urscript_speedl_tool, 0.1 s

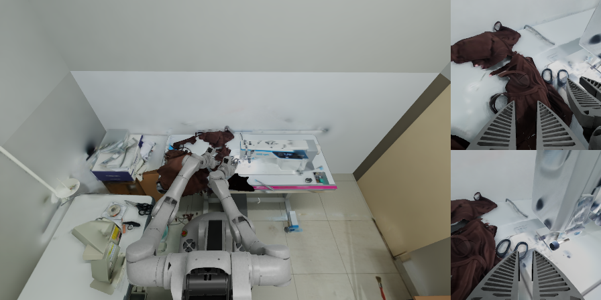R 83 1195 886, 40 53 75, 90 -8 -42, 23. L -45 1178 888, 33 74 58, 87 0 -49, 35. Camera 1233, 1 77 64, 100 -1 0

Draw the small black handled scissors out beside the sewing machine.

speedl(in_tool([0.004, 0.000, 0.011, -0.02, 0.01, -0.02]), a=5) # right
rq_move(207) # right
speedl(in_tool([-0.004, -0.010, 0.008, 0.00, 0.00, 0.00]), a=5) # left
rq_move(178) # left
